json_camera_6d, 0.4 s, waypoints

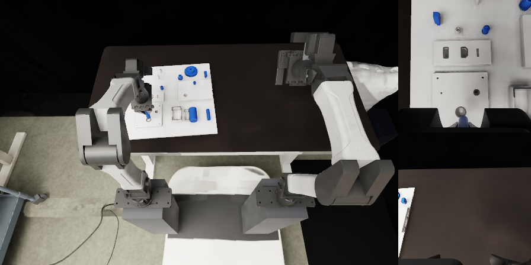R 297 -177 785, 0 -37 93, 100 -1 0, 73. L -206 -78 927, 0 9 100, 100 -5 1, 13. Camera 848, -2 -47 -88
{"right": {"position": [0.297, -0.177, 0.785], "rotation": [-0.006, -0.930, -0.369, 1.000, -0.006, -0.001], "gripper": 0.073}, "left": {"position": [-0.206, -0.078, 0.927], "rotation": [-0.049, -0.995, 0.092, 0.999, -0.048, 0.008], "gripper": 0.013}}

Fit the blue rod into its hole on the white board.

{"right": {"position": [0.297, -0.177, 0.785], "rotation": [-0.006, -0.930, -0.368, 1.000, -0.006, -0.001], "gripper": 0.073}, "left": {"position": [-0.212, -0.080, 0.933], "rotation": [-0.046, -0.998, 0.036, 0.999, -0.045, 0.014], "gripper": 0.000}}
